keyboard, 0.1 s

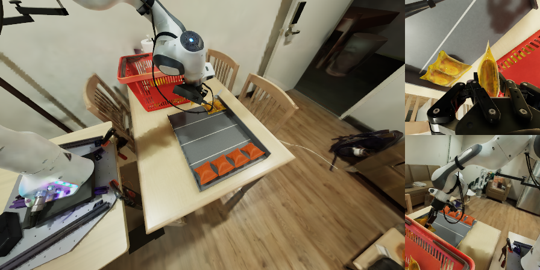R -44 420 598, -4 88 47, -91 -22 34, 39. Camera 575, 0 80 61, 100 1 0

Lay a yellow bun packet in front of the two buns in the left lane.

> a1 f2 k1 e5 j2 x1
